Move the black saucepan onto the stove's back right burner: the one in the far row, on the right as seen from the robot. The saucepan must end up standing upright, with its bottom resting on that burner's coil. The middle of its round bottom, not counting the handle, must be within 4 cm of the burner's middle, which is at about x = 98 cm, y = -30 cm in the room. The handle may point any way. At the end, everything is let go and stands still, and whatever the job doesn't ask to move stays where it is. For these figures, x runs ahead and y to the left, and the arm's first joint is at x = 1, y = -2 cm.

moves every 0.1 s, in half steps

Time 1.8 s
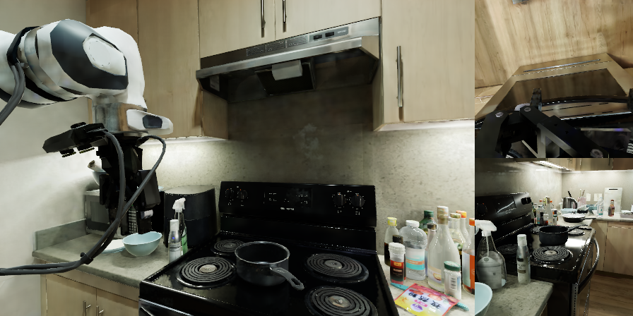C500 R451535353508600496418508557088e412441244

R521506512504494500500
R545514526510488499500
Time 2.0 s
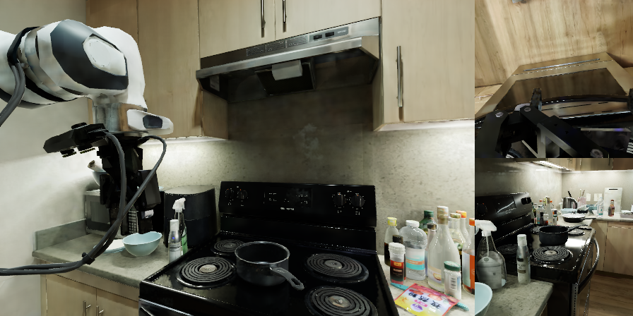C500 R451535354508600497418508557088e412441244

R581524545518476500500
R610534556522468500500
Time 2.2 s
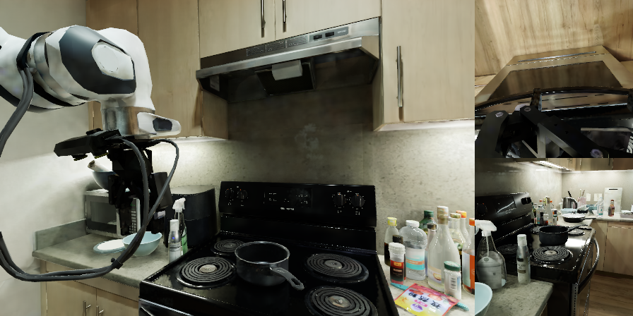C500 R454536357508600502416506553088e413440245

R631542564524464500500
R637546569524462498500
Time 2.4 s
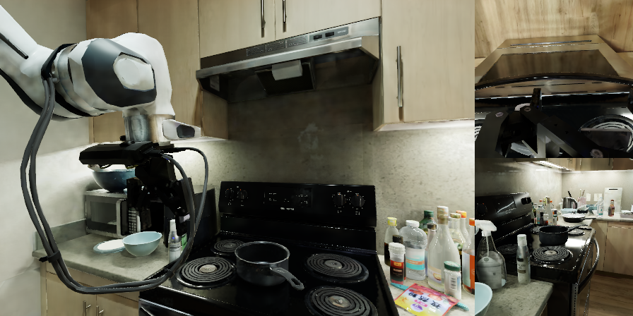C500 R463538362507599510411501546088e416438249

R638550573524462498500
R638550575524460496500
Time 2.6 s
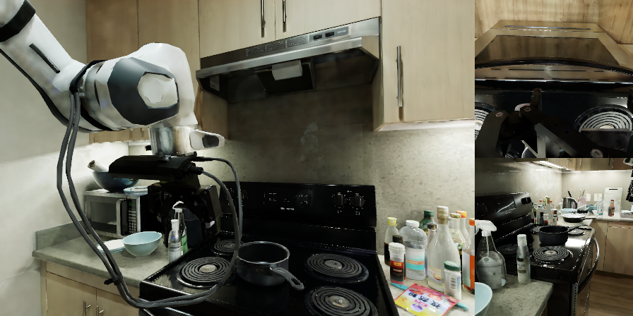C500 R476543367506598520407498536088e422435256

R634546582526460498500
R631544590526458500500
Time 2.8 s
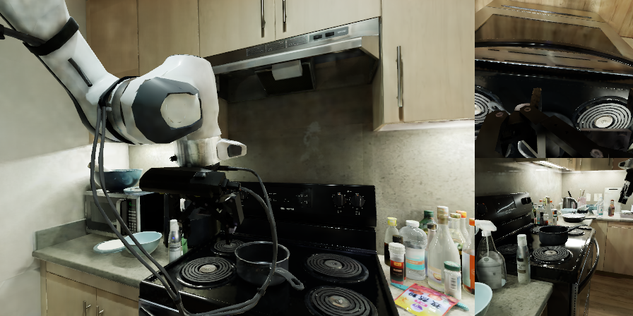C500 R485546372504596528404496526088e429433263

R632546596526458498500
R630546596526460496500
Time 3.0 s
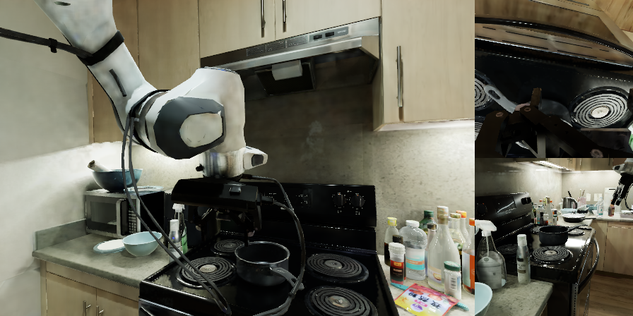C500 R493549378499593536402493516088e435433271

R602536575518470494500
R599536573515472493500
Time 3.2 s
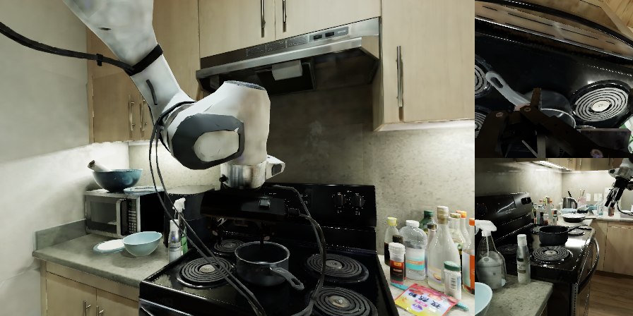C500 R501553382497591540401493509088e440433280

R574522559511478493500
R587528570518474494500
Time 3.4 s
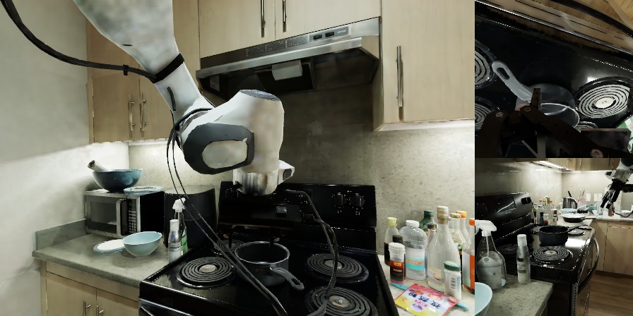C500 R506555386496590544400494503088e441434288

R598536581522466496500
R617546593526460496500
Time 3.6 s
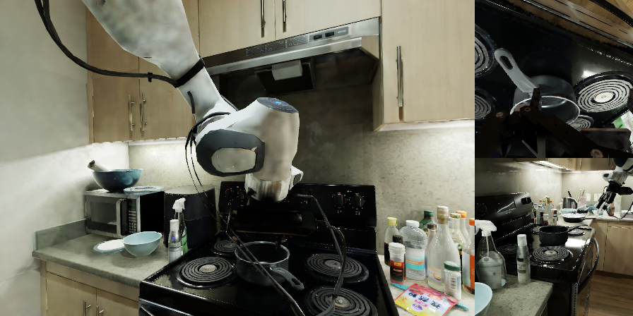C500 R511557391492587549400494496088e443436296

R630558602527458493500
R633570606527458493500
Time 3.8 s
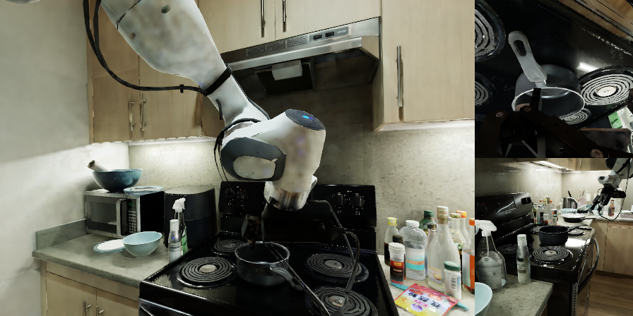C500 R520560397488583554401495486088e446441307

R621582611524462496500
R607588614522464496500
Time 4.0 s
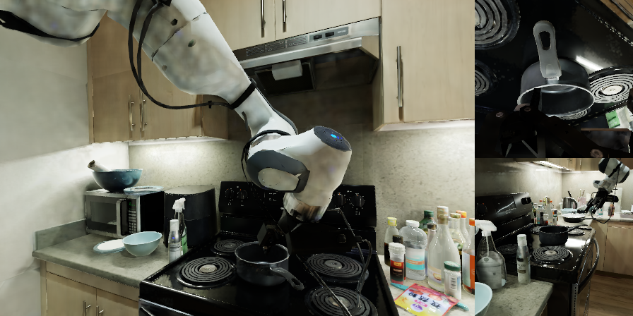C500 R526564401485581557402497479088e451446315

R577584607516474496500
R551578596510484497500
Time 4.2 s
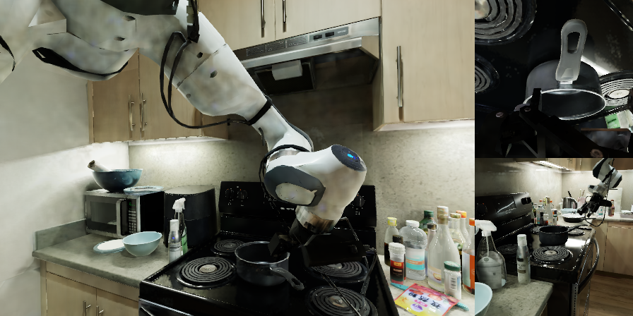C500 R533572409481578559404499472088e457455325

R529550570508490499500
R517520549506494499500
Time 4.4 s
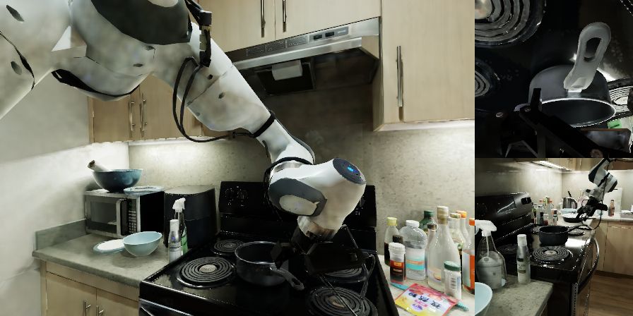C500 R534577413481579559405499470088e460460329

R513498529508496499500
R512486517508496501500
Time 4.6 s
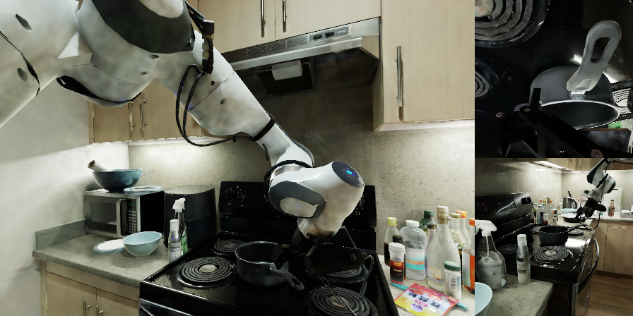C500 R535579415481579558405499470088e460462331

R509484511508496501500
R507486509506496501500
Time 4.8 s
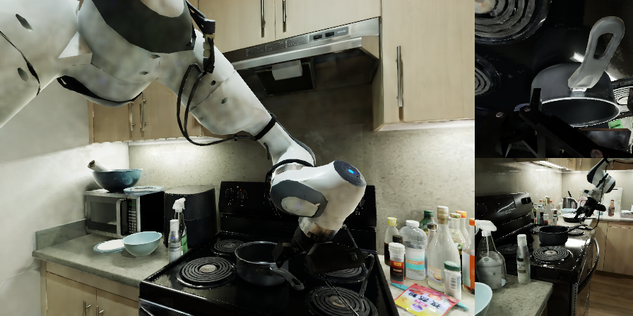C500 R535577416480578559405500469088e461462330

R505492508
R501496506
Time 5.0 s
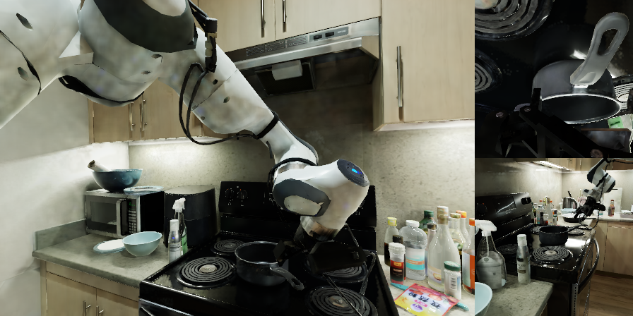C500 R536577416480577560405500469088e461462330

R498500504
R496502502
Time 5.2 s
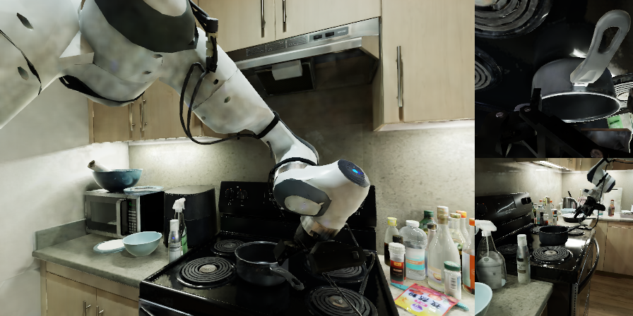C500 R536576417479577561405500468088e462462330

R498504502
hold
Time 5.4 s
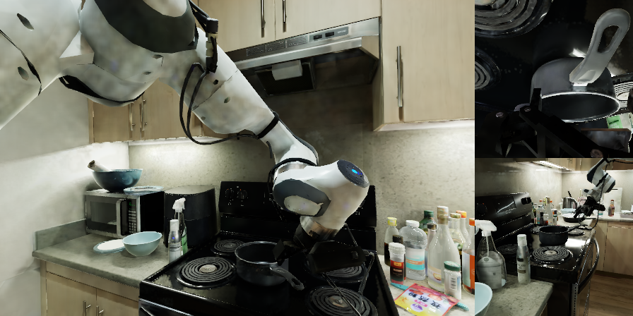C500 R536576417479577561405500468088e462462330

hold
hold
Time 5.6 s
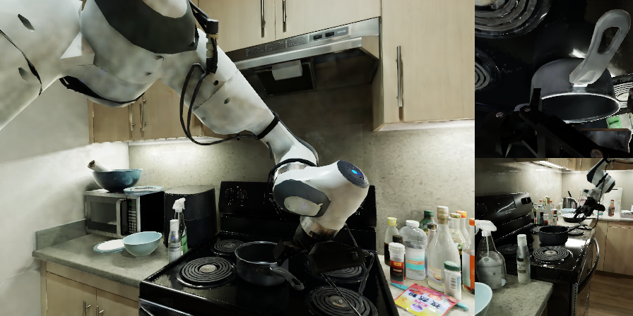C500 R536577417479577561405500468088e462462330

hold
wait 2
R485518515
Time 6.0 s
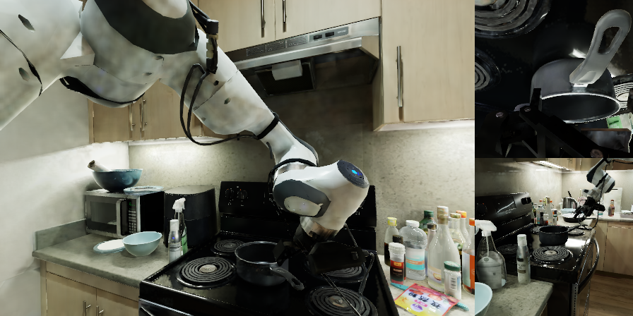C500 R535577417479577561405500468088e462462330

R469536533500502500500
R471536533
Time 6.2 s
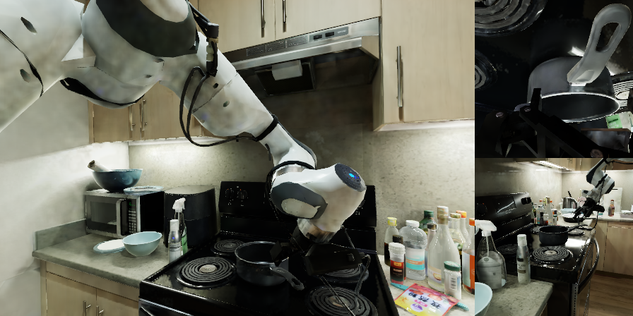C500 R533579419478576561405498468088e462463331

R470550541
R472556547498504496500
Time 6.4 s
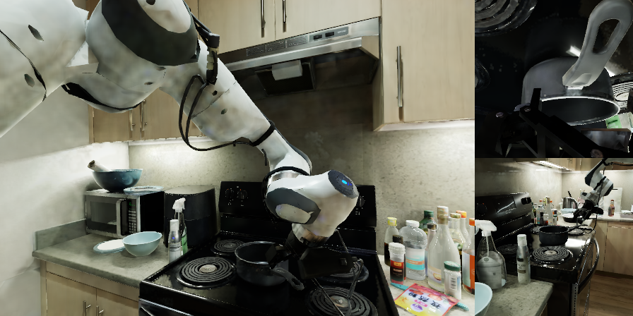C500 R530582422477575562405498468088e461465333

R477560548497504494500
R480562548497504494500
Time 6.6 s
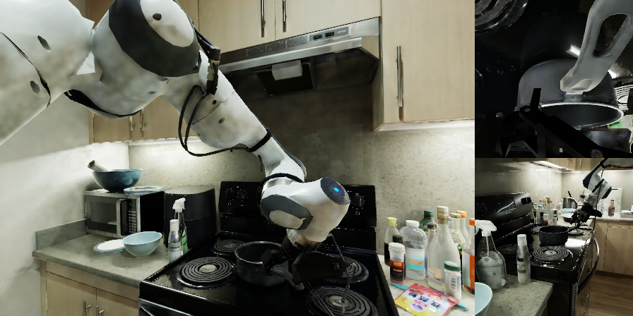C500 R528586426478575562405498468088e461467335

R488554541497502494500
R495546535497502494500
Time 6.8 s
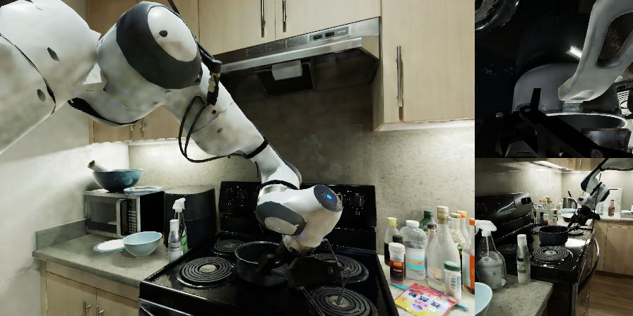C500 R526590429478575562405498468088e461470337

R502532526497502494500
R504524520497502494500
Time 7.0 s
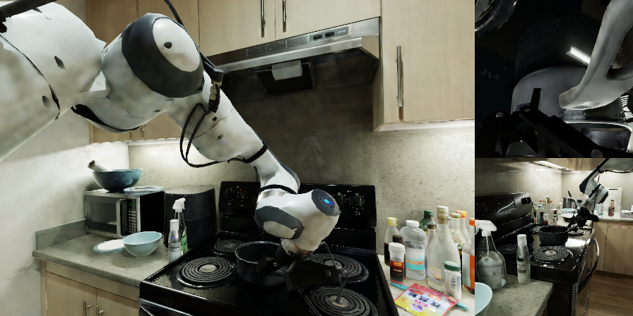C500 R525592430478576561405498468088e462472338

R505514514497504494500
R505508508497504494500
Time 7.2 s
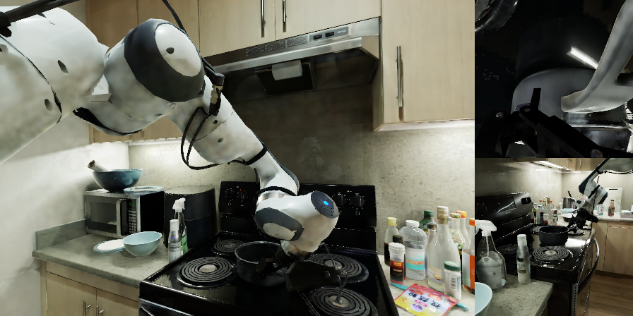C500 R526593431478576562405498468088e462473339

R504504504497504494500
R504502502
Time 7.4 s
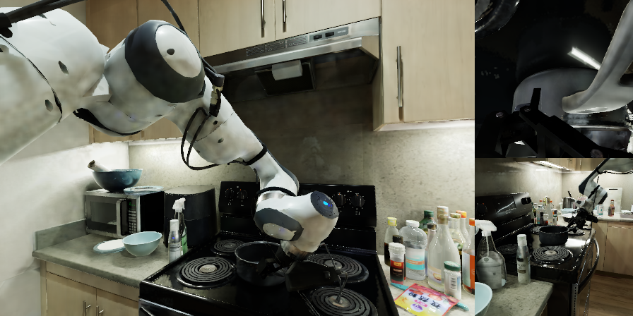C500 R526594431478576562405498469088e462473339

hold
hold
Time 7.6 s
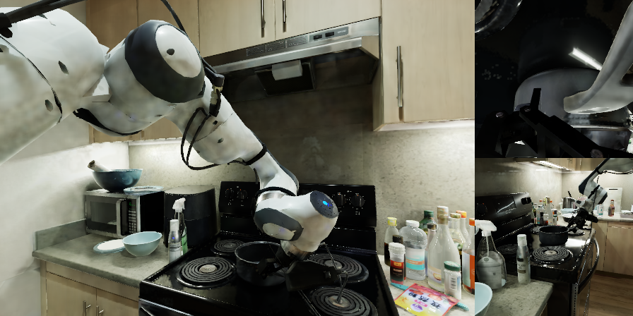C500 R526594431479576562405499469088e462473339

R500502502498502496460
R498502500498502498460
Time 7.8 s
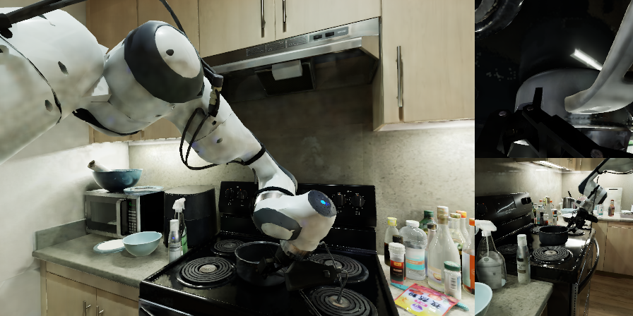C500 R526594432480577561405500469080e461473339

R498502500498500500460
R498500498500500502460
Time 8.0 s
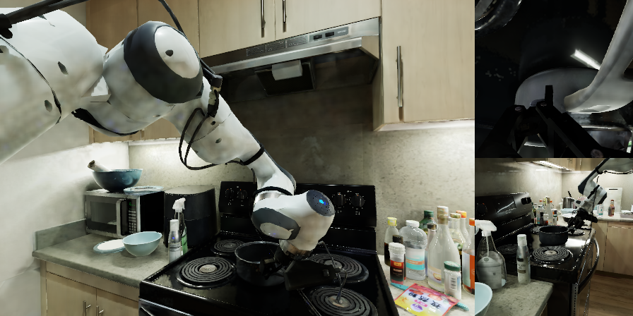C500 R526594432481577561405500469061e461473339

R500500496500500502460
R500500496500502502460
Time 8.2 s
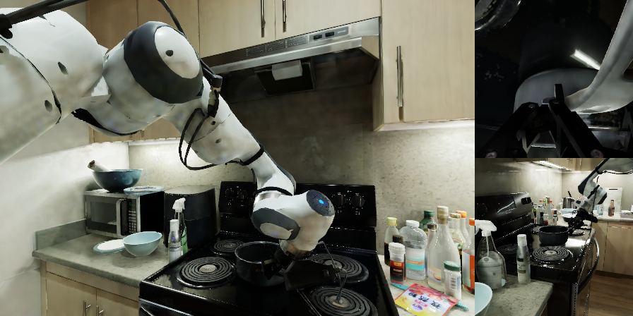C500 R526594432481577561405500469042e461473339

R500500496500502502460
R500500496500500502463
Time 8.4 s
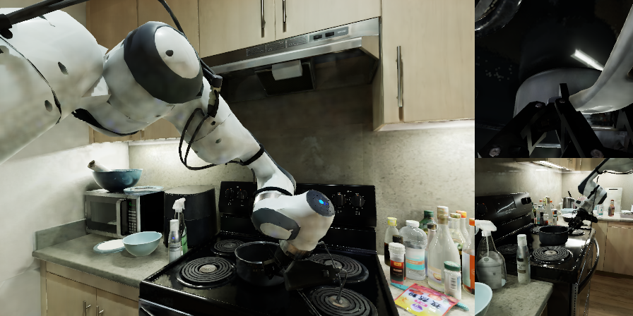C500 R526594432481577561405500469037e461473339

R500500496500500502463
R500500496500500502463
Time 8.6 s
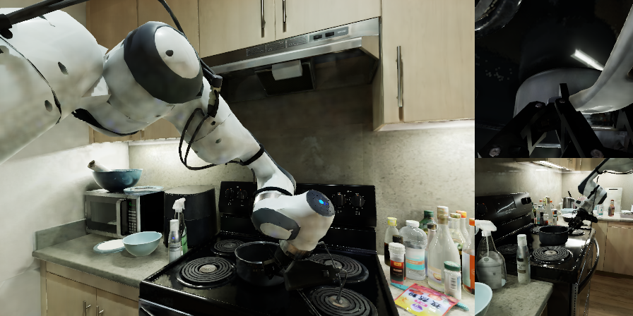C500 R526594432481577561405500469037e461473339

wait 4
R500496496502500502490
R500494496504500502490
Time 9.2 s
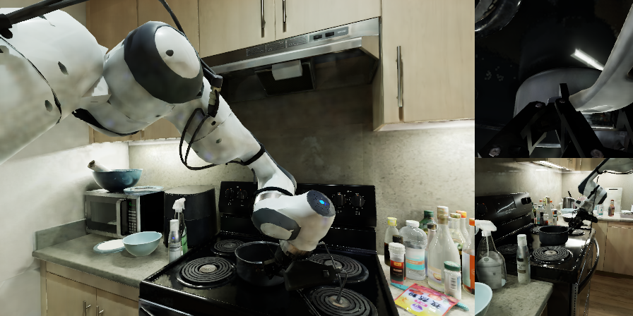C500 R526594432480576561405500470037e461473339

R500480498
R498466498
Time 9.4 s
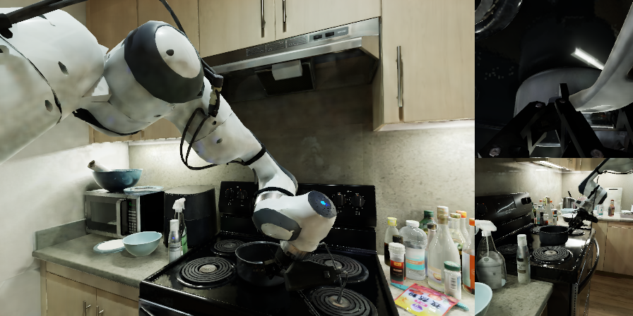C500 R527594432480576562404499470037e462473339

R498442498
R496422498
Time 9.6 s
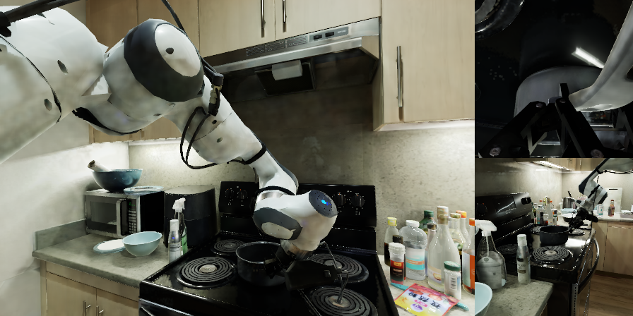C500 R527593431480576562404499471036e462473338

R494412501
R492404503
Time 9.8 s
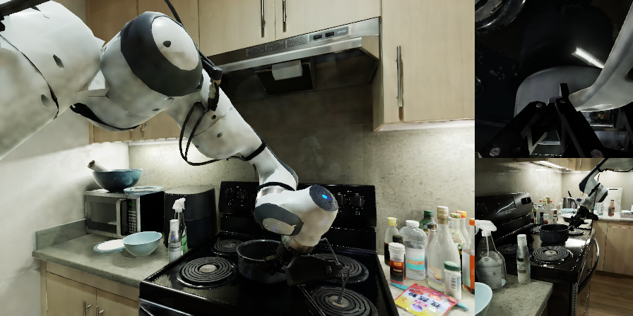C500 R528589431481576562404499471036e461471337

R488416505
R486434503
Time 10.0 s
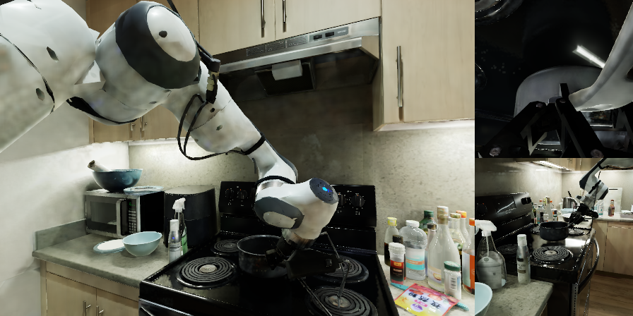C500 R528586431481576562404500471036e461469336

R484450504
R484460504
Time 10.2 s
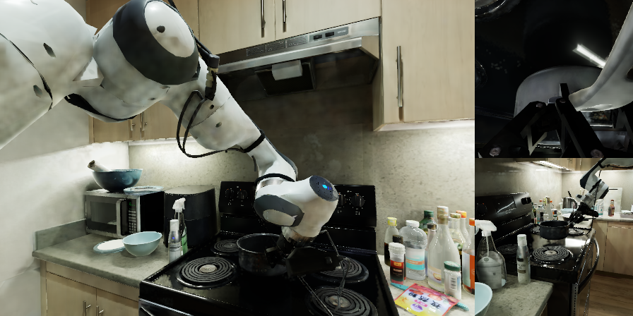C500 R528585431481576562404500471036e461468336

R486464505
R487462507
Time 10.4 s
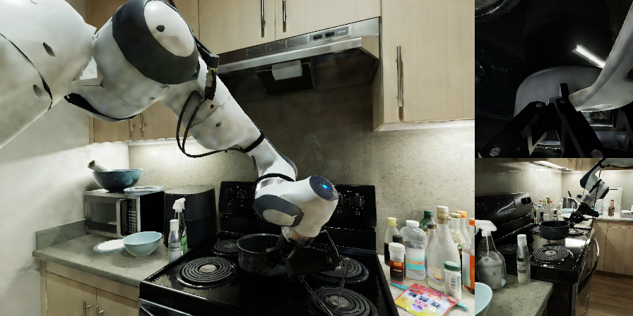C500 R528584431481576562404500471036e460468335

R487464507
R490470505
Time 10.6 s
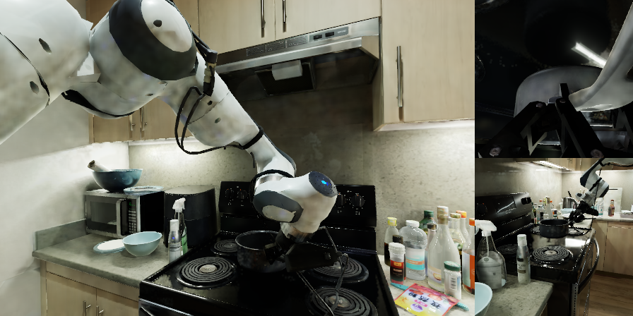C500 R527582432480576562405500470036e460467335

R494484501
R498496498
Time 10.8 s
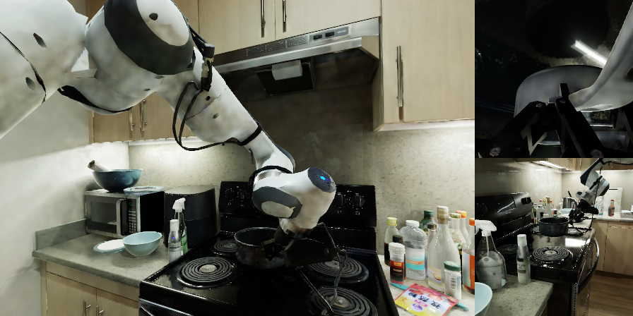C500 R526579432480575563405500470036e459465334

R502506496
R502510498
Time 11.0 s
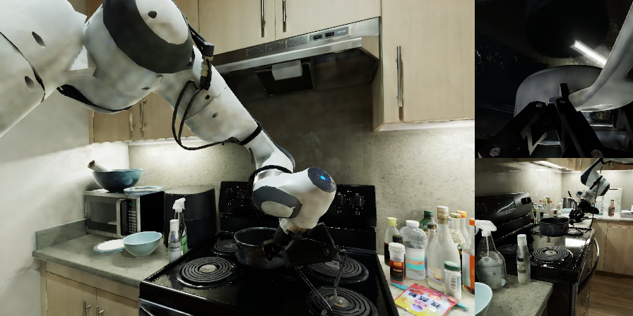C500 R526579431480575563405500470036e459465334

R502508502
R504504504
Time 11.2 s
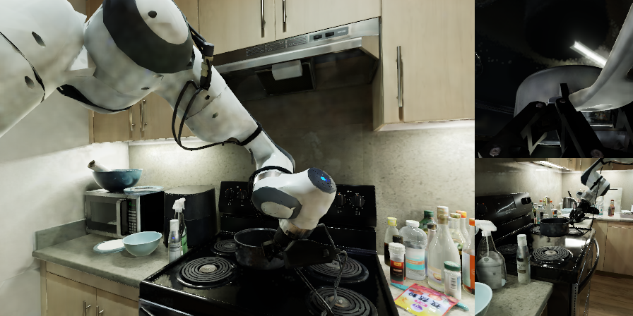C500 R526580431480575563405499470036e459465334

R505502506
R505502506
R505502506
R505502506
R505502506
R519502510502506500490
R535502513502510500490
R560502520502520500490
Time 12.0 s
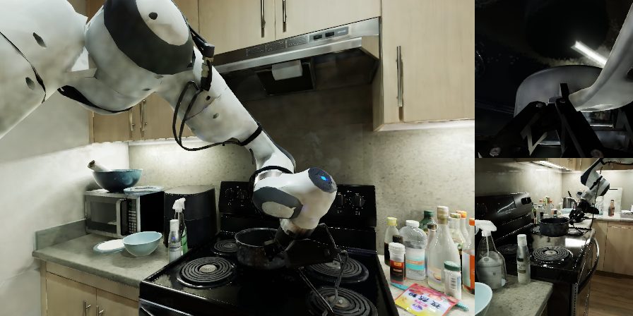C500 R527579431481575563404499471036e459465334

R583502524502528500490
R610504532502540500490
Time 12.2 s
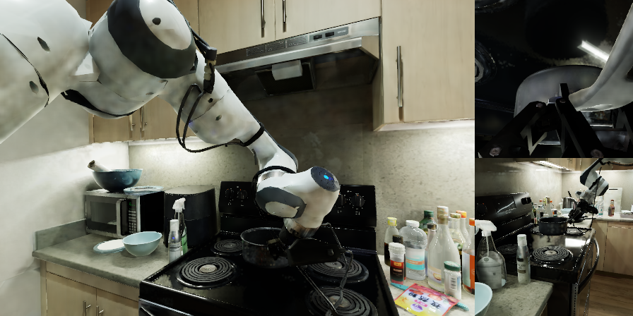C500 R532579433484576563403499477036e460467335

R626504538502546500490
R641506543502550498490
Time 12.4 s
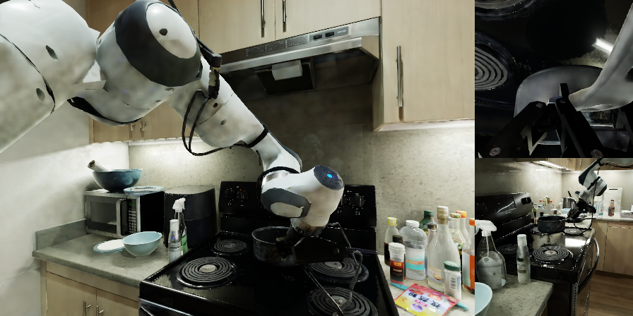C500 R540579434491576564401499487036e462470336

R647506546504554498490
R651508548504554498490
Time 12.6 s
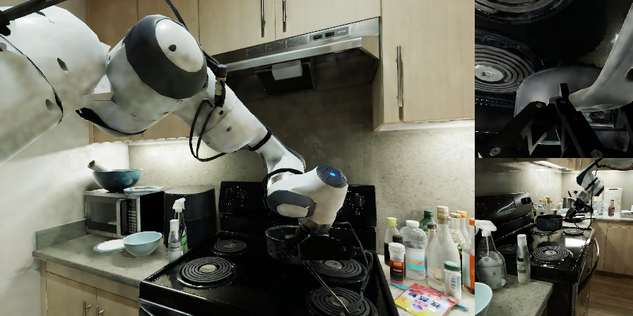C500 R550579437499576565400499500036e464474338

R653508550504556498490
R649518548504554498490
